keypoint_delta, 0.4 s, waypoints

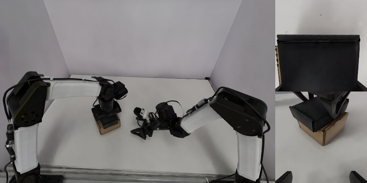R 0 610 438, -86 44 27, 30 0 96, 80. L -153 594 487, -16 95 26, 88 1 48, 81. Camera 675, 1 66 75, 100 -1 0

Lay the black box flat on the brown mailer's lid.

R500500500501500504498499496 L499502500496501499504501503
